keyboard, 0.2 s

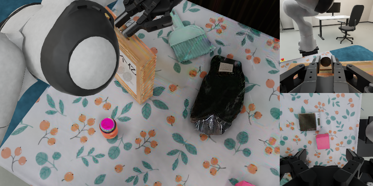R 292 479 6, -3 100 -1, -52 -3 -85, 85. L -33 532 397, -77 27 -58, -60 0 80, 23. Camera 779, -1 91 40, 100 1 0

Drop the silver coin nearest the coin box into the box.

L> x22
